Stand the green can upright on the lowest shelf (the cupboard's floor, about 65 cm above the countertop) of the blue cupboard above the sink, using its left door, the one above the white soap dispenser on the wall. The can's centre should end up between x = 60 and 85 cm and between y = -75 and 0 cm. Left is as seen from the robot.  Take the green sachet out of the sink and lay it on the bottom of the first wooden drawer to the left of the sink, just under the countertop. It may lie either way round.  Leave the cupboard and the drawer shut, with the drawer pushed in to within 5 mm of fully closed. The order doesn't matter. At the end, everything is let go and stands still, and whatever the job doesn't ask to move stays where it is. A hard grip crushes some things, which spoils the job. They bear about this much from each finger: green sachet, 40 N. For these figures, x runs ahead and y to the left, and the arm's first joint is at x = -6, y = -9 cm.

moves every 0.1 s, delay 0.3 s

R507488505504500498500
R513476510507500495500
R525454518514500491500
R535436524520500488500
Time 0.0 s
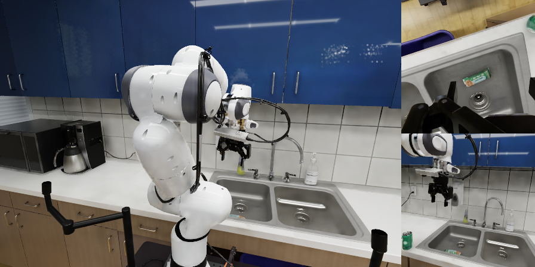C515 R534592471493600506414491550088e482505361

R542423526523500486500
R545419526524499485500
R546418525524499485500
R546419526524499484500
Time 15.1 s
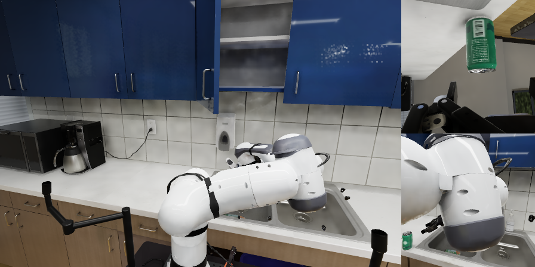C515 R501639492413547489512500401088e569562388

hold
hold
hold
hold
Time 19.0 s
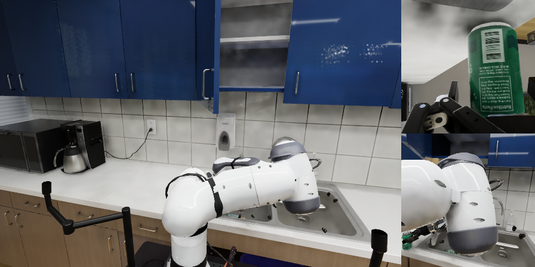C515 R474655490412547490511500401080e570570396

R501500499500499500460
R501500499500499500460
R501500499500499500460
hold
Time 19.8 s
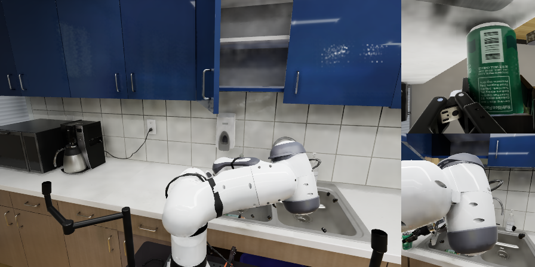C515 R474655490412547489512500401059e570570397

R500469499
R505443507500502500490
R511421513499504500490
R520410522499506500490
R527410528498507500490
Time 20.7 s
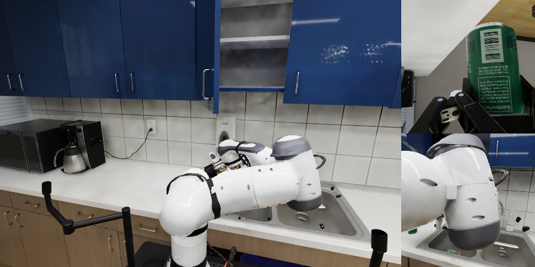C515 R481629498412547493509503400059e569564392

R528412533497512501490e491474498
R528411530497513501490
R527409525497515501490
R527407521497517501490
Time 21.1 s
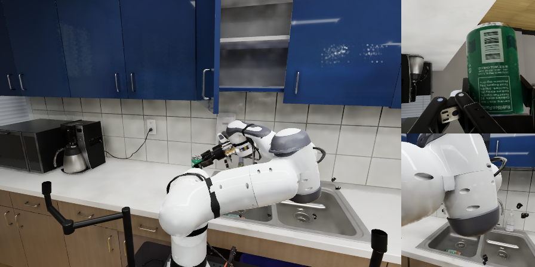C515 R491606510412547501500503400059e567558391

R526407516497519500490
R526407513496520500490
R524407510496522500490
R523407509496524500490
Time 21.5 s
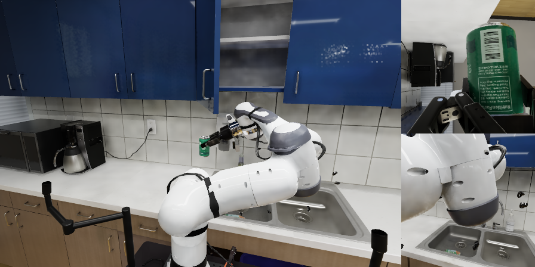C515 R501580519412546514485503401059e565553389

R522408509497526499490
R521409511497528499490
R521410512497528500490
R520410513497528500490
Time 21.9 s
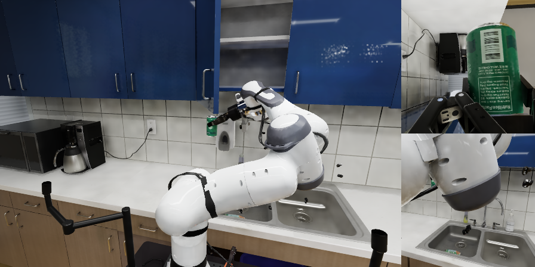C515 R511552521416546531466502406059e561544382

R520410515498528500490
R520410516498529500490
R519411516498528500490
R519413517498527500490
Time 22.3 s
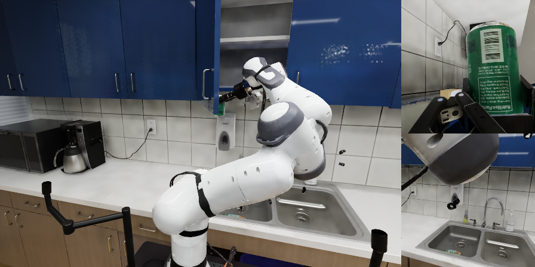C515 R520525521427546550444501417059e555535375

R516423518498524500490
R513431518498522500490
R504455517498515500490
R497474515498510501490
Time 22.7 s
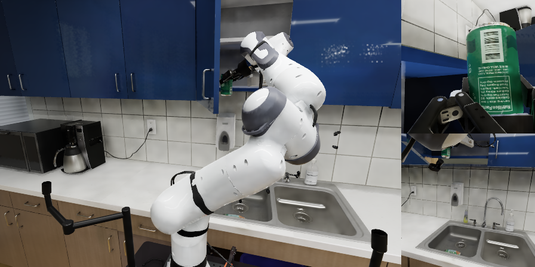C515 R529500522441546567425501433059e546525373

R492489512498506501490
R491495510498504501490
R492497508499503502490
R492497508499502502490
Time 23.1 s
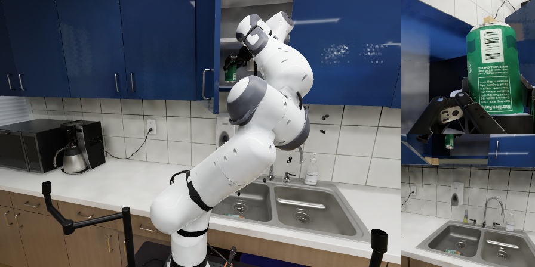C515 R533486524451547574417502444059e539519375

R493497508
R495498507
R498498506
R501499504
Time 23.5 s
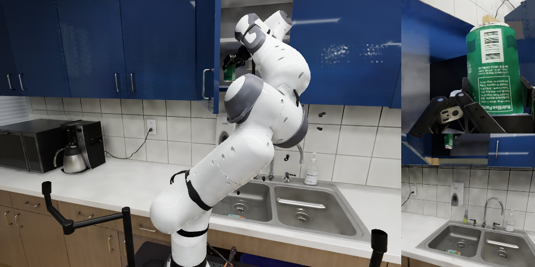C515 R532486524451547574417500445059e538517376

R502499501
R502499499
R501499498
hold
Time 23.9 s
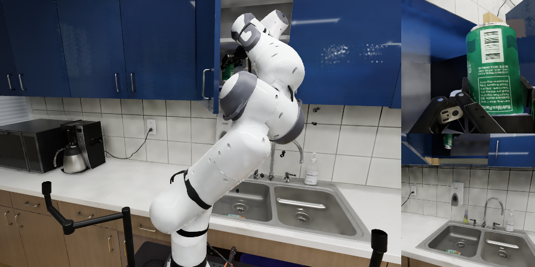C515 R531486526453547574416500446059e536516377

R499500499
R498500499
R498500499
R498500499
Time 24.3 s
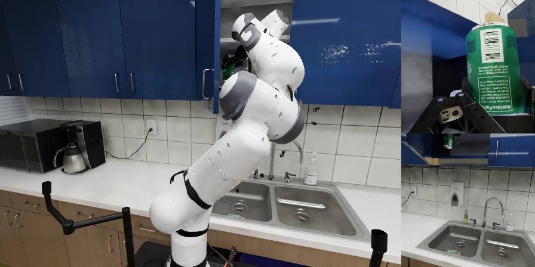C515 R532485526453547575415500447059e536516377

R498500499
R498500499
R497500499
R497501500
R497501500
R498501500
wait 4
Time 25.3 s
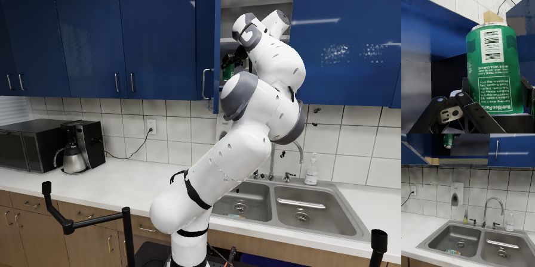C515 R531485526452547575416499446059e536516377

R504503512
R509504525
R515505543
R520503558
R521499562
R519494560501503498490
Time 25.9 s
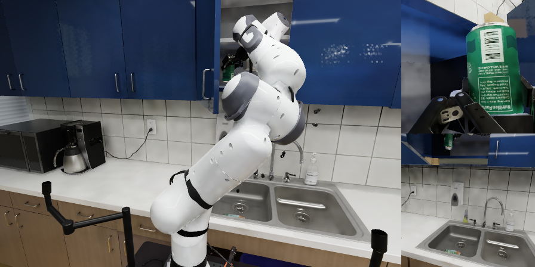C515 R532487529451547574416499445059e537516380

R516490548501503497490
R516487537501503497490
R515489525501503496490
R514492516500503496490
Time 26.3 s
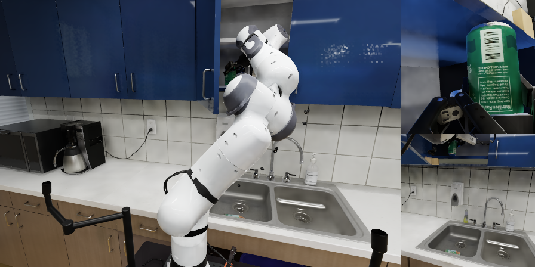C515 R536492546449546573417497444059e539518395

R512498507499502496490
R511503502499502496490
R509506499499502496490
R508507497499502496490
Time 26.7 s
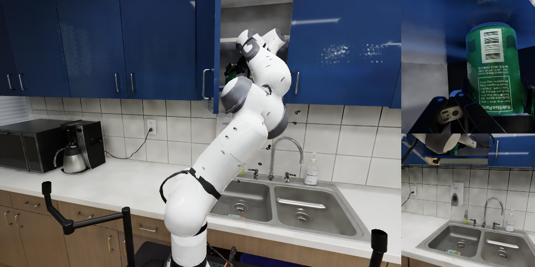C515 R539493556450545574417497445059e538519405

R507507497499502497490
R507507497499502497490
R507507497499502497490
R507507497499502497490
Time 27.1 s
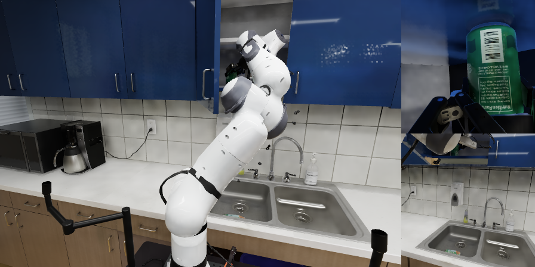C515 R539494556450545574417498445059e539519406

R507507497499502497490
R507507497499502497490
R507507497499502497490
R506507498499502497490
R505507498498501497490
R504507498498501497490
R504507498498501497490
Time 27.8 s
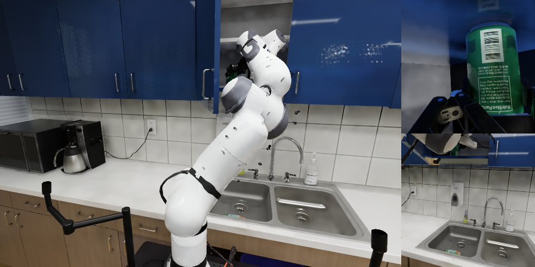C515 R540494556451545575416499445059e539519405

R504507498498501497490
R504507499498501498520
R504507499498501498520
R504507499498501498520
R502503499499501498513
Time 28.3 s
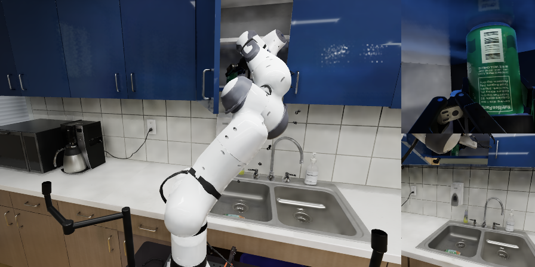C515 R540494556451545575416499446059e539519405

R499497499500501499505
R498494500
R497494500
R498495500
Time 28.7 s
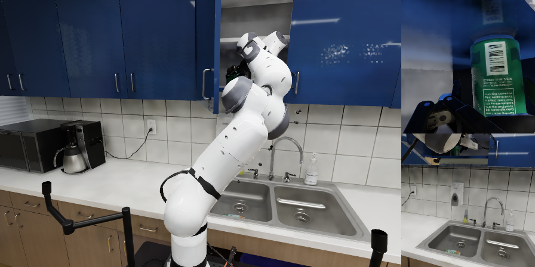C515 R542497556452547574416500446079e539519404

R500496500
R501496500
R501497500
R500497500
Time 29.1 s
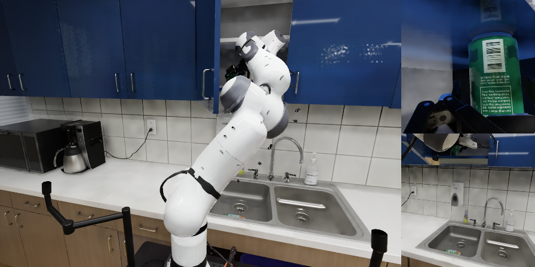C515 R541496556453548574416501446079e538519404

R506489490
R513482480
R522472463
R528466449
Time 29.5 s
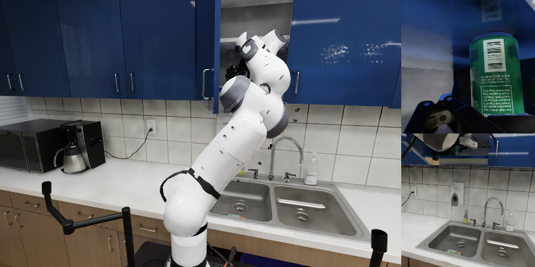C515 R541496556454548575415501447079e538518404

R524469434496500501500
R519473425494501500500
R508484416491504499500
R501493411489506497500
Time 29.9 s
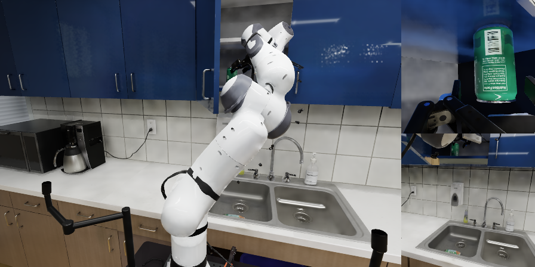C515 R549488546456547576414502449079e538517399

R495503409486508496500
R494509409485509496500
R495511410485509495494
R496511409486510495494
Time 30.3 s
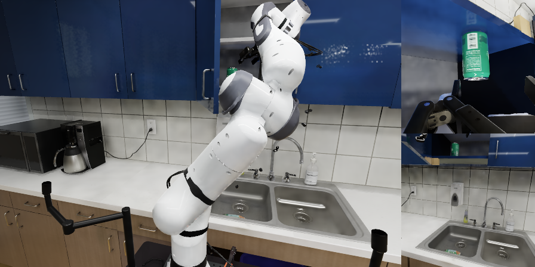C515 R554479522460551576412501453079e535515384

R494510407488510496493
R492509404490511497500
R488510403492513498493
R484511402494515498495
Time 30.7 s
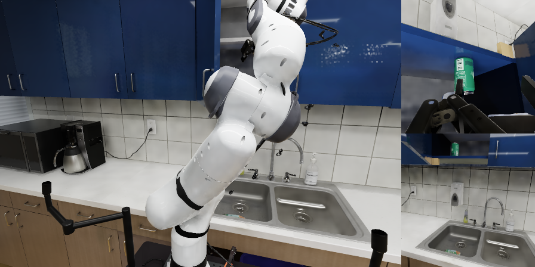C515 R553479496471563572407500463073e526513366

R477514404497517498490
R472517405499519498494
R464521407502522499488e444549421
R459525409504525499492e435558424
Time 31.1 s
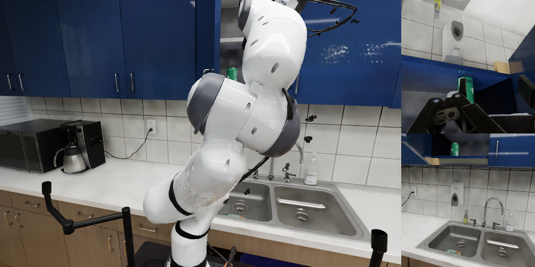C515 R550479469484570570403500478065e517516349

R452529415507529499485
R448532420509533498491
R441533436512536497487
R437534450514539495494
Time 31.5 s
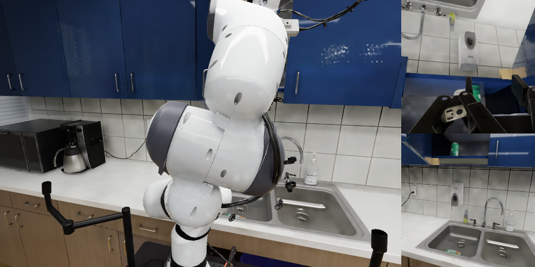C515 R541481444501569573400501500051e501527329

R434534479514541494495
R434533501513542492500
R439531524511541492500
R444527537510539492500
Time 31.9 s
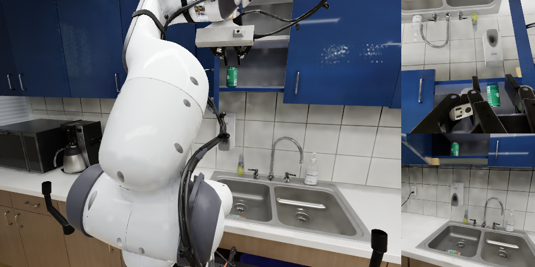C515 R522487425528561574406500535037e476545317

R453522539509534494500
R459516535508529495500
R475509520506518497500e464507523
R487503508505509499500e484505511
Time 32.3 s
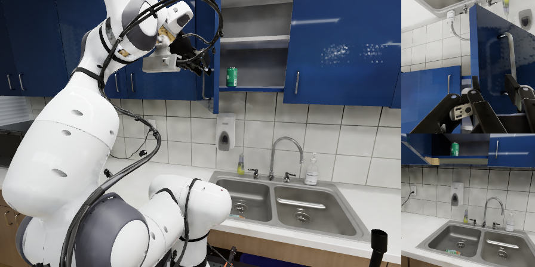C515 R501495432560551561428502569037e451557320

R494498499504502500500
R496496495503499501500
R496496495
R496496495
